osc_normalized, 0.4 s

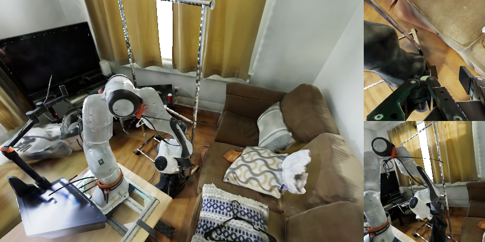R 328 -247 303, 53 -2 -85, -44 -86 -26, 33. Camera -196 -585 1303, 62 40 -68, 54 -84 0

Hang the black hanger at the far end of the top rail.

[-0.116, -0.338, -0.065, -0.065, -0.022, -0.046, 0.24]
